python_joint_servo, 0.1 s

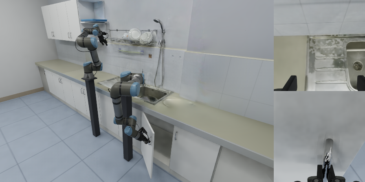R joints -58 -7 110 -163 -53 -132, -106 -794 523, 67 -32 -67, -44 -90 0, 10. L joints -46 -55 -109 -85 72 41, 380 439 1341, 48 0 -88, -1 -100 0, 87. Camera -1088 -1492 1600, 69 61 -39, 66 -75 0
right.servo_j([-1.009, -0.116, 1.917, -2.851, -0.919, -2.311])
right.gripper.move(0.010)
left.servo_j([-0.799, -0.959, -1.905, -1.485, 1.252, 0.718])
left.gripper.move(0.087)

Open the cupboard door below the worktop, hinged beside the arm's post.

right.servo_j([-1.064, -0.110, 1.933, -2.864, -0.917, -2.331])
right.gripper.move(0.000)
